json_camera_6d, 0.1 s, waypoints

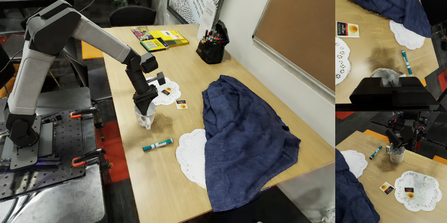R -104 5 775, 38 82 44, 7 45 -89, 9. Camera 650, 9 -69 -72
{"arm": {"position": [-0.104, 0.005, 0.775], "rotation": [0.923, -0.368, -0.108, 0.074, 0.447, -0.892], "gripper": 0.009}}

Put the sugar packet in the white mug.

{"arm": {"position": [-0.098, 0.001, 0.774], "rotation": [0.914, -0.382, -0.138, 0.055, 0.452, -0.890], "gripper": 0.000}}
